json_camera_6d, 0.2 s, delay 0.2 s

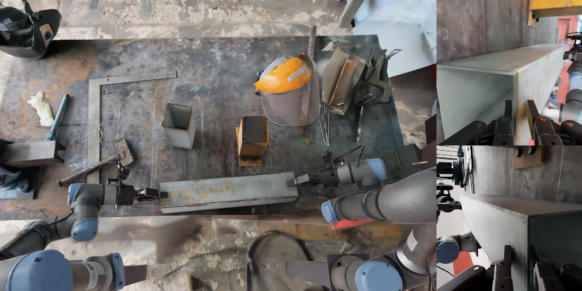R 276 147 1153, -90 21 37, 42 28 86, 19. L -205 188 1137, 90 8 42, 42 -35 -84, 18. Camera 1226, 0 -34 -94
{"right": {"position": [0.276, 0.147, 1.153], "rotation": [-0.080, -0.935, 0.346, 0.418, 0.284, 0.863], "gripper": 0.019}, "left": {"position": [-0.205, 0.188, 1.137], "rotation": [-0.085, -0.932, 0.352, 0.421, -0.354, -0.835], "gripper": 0.018}}

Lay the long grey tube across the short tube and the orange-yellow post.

{"right": {"position": [0.282, 0.145, 1.150], "rotation": [-0.079, -0.934, 0.348, 0.418, 0.286, 0.863], "gripper": 0.031}, "left": {"position": [-0.203, 0.187, 1.138], "rotation": [-0.089, -0.933, 0.348, 0.418, -0.352, -0.838], "gripper": 0.031}}
